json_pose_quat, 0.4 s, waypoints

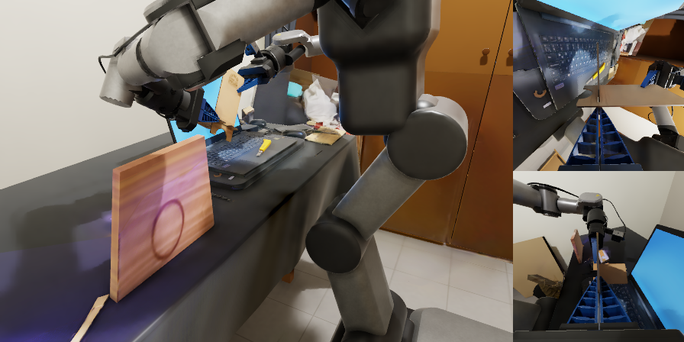R 373 -46 233, 5 95 -32, 98 -11 -15, 3. L 365 87 177, -17 -84 -51, 8 -53 84, 2. Camera -187 821 402, 46 -80 -38, -87 -50 0
{"right": {"position": [0.373, -0.046, 0.233], "rotation": [0.434, -0.633, -0.508, -0.391], "gripper": 0.003}, "left": {"position": [0.365, 0.087, 0.177], "rotation": [0.484, 0.870, -0.006, -0.096], "gripper": 0.002}}

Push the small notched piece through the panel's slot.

{"right": {"gripper": 0.000}, "left": {"position": [0.367, 0.087, 0.177], "rotation": [0.482, 0.871, -0.002, -0.095], "gripper": 0.036}}
